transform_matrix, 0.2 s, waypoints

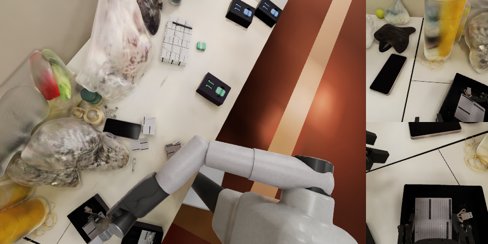R 505 225 72, 38 55 -75, 82 -57 0, 63. L 487 343 153, 70 -3 -71, -5 -100 0, 31. Camera 409 -186 782, -15 -18 -97, -93 -31 20
right matrix: 0.428 0.819 0.382 0.505 0.610 -0.574 0.547 0.225 0.667 -0.001 -0.745 0.072; gripper: 0.063
left matrix: 0.708 -0.049 0.705 0.487 -0.034 -0.999 -0.035 0.343 0.706 0.001 -0.709 0.153; gripper: 0.031

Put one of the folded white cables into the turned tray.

right matrix: 0.431 0.818 0.381 0.507 0.612 -0.576 0.543 0.228 0.663 -0.001 -0.748 0.060; gripper: 0.062
left matrix: 0.708 -0.050 0.705 0.487 -0.034 -0.999 -0.036 0.343 0.706 0.001 -0.709 0.153
